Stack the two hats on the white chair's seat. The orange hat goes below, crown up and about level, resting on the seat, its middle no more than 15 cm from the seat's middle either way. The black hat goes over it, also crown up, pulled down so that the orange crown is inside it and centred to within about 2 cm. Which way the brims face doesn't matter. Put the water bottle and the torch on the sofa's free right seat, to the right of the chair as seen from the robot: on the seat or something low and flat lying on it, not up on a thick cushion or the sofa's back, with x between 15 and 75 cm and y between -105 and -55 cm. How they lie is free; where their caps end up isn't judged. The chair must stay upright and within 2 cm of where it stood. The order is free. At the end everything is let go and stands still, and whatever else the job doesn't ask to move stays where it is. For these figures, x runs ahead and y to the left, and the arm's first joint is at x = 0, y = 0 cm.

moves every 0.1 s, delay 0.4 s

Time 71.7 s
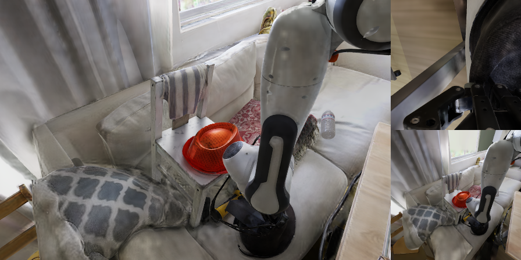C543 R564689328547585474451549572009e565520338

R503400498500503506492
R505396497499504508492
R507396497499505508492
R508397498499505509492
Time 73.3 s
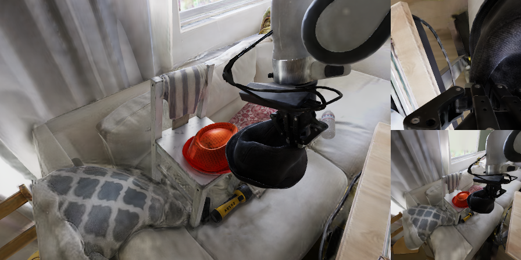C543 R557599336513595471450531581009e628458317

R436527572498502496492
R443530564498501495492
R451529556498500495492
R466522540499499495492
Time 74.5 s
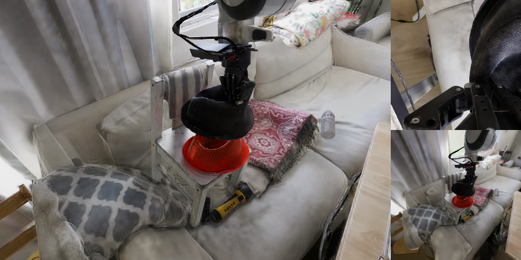C543 R527598372503595469455529584009e607468336

R499502501
hold
hold
R500498499
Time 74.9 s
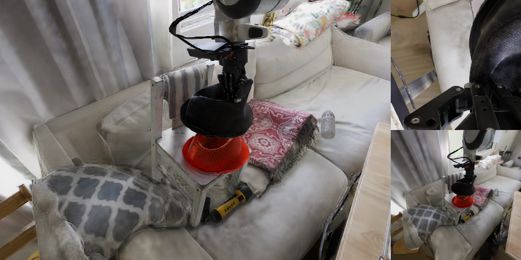C543 R526598374506595469455530584009e606469337

R501498499
R501498499
R501498499
R501498499
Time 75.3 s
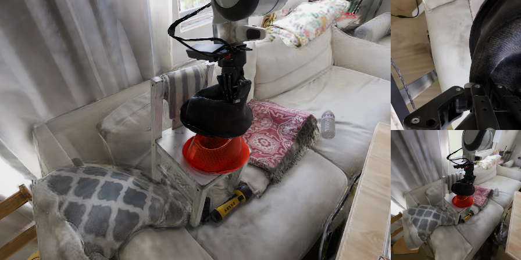C543 R526598375506595469456530584009e605470337

R501498499
R501498499
R500510497495500498492
R499521495491501496492
R495537494488502494492
R489552495486503494492
R484560496488503496492
R482562497491502498492
R482556498494502501492
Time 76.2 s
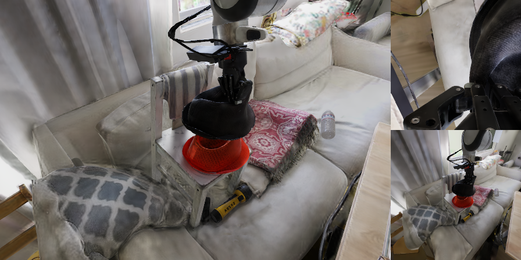C543 R527600373509594467456534583009e603471338

R481548498495501503492
R481538498497501504492
R482531498497500504492
R484522499498501504492
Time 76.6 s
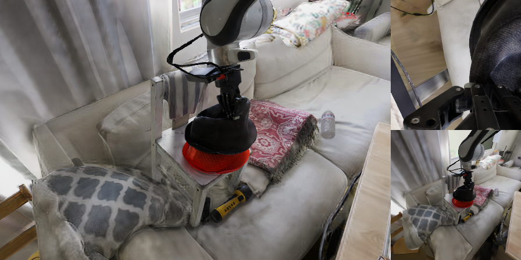C543 R527614372515590459461543581009e595479344

R486516500498501504492
R488512501498501504532
R489510501498501504532
R489510501498501504530
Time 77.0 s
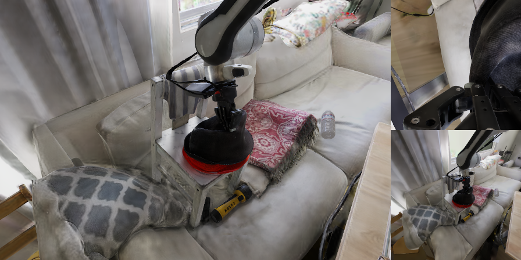C543 R525624371516589457461545580009e590485348

R490510500498501504521
R492509500498501504513
R495506499
R498503500
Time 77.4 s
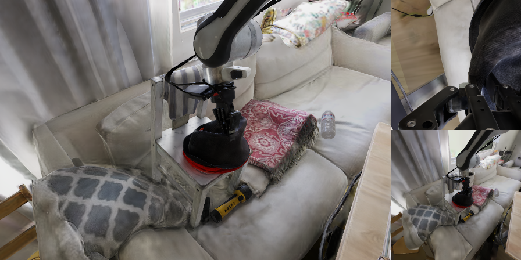C543 R524625371515589457461545580024e589487348

R499499500
R499497500
R500497499
R501498498
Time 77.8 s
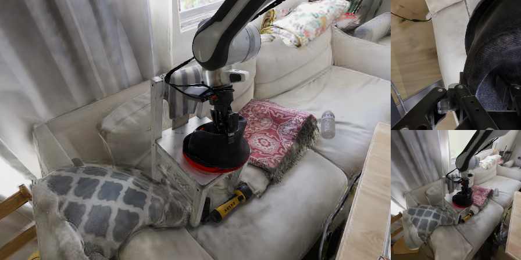C543 R522628371512589456461545580041e588488349

R502498498
R502498499
R502498499
R502498499
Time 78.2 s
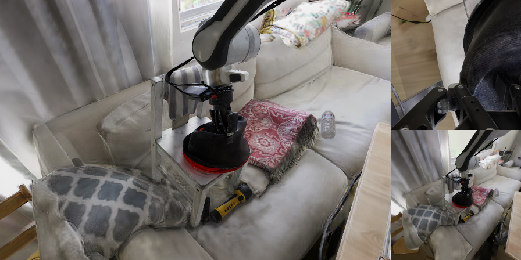C543 R521628372511589456460545580041e588489350

R502498499
R502498499
R502498499
R502498499
R502498499
R502499499
R502499499
R502499499
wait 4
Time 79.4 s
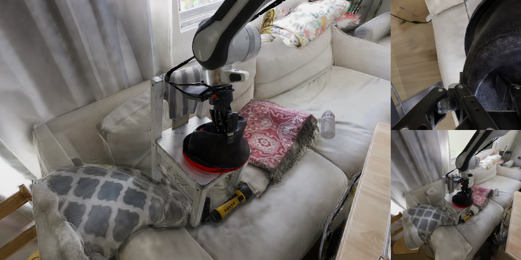C543 R521627371511589456460545580041e588488350

hold
R499487504503499500500
R499474507505499502500
R507457498511498505510
R516446486515497507510
R532461461517496508507
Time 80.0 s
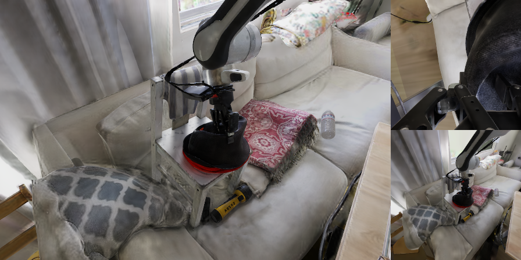C543 R522627371511589456460545580041e589487349

R546479441517496507500
R556498427516496507500
R559509422515497507500
R558514422514497507500
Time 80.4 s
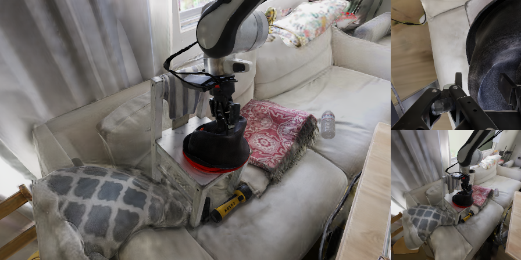C543 R521617370506592462457537583051e594480344

R555516424514498508500
R550527433515497508500
R546538441516497508500
R535557462516496506500
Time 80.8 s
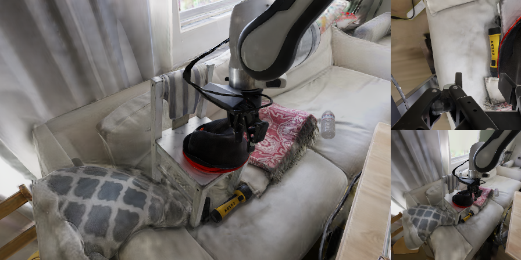C543 R534616350501597476452521585051e605467330

R523574479515496503500
R508588501513496500500
R497599518511497498500
R487604533510498496500
